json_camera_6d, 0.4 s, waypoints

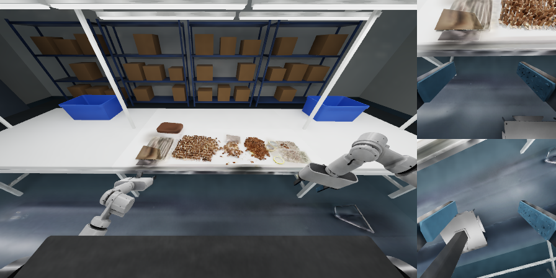R 522 251 619, 6 65 76, 94 22 -26, 94. L -416 260 791, -2 7 100, 100 2 2, 94. Base. Camera 830, 0 -78 -63
{"right": {"position": [0.522, 0.251, 0.619], "rotation": [0.341, -0.730, 0.592, 0.938, 0.224, -0.265], "gripper": 0.094}, "left": {"position": [-0.416, 0.260, 0.791], "rotation": [0.018, -0.997, 0.075, 1.000, 0.020, 0.020], "gripper": 0.094}, "base": [0.000, 0.000, 0.000]}

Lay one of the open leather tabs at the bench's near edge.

{"right": {"position": [0.522, 0.251, 0.619], "rotation": [0.341, -0.730, 0.592, 0.938, 0.224, -0.264], "gripper": 0.094}, "left": {"position": [-0.416, 0.261, 0.791], "rotation": [0.019, -0.997, 0.075, 1.000, 0.020, 0.020], "gripper": 0.094}, "base": [0.018, 0.008, 0.011]}
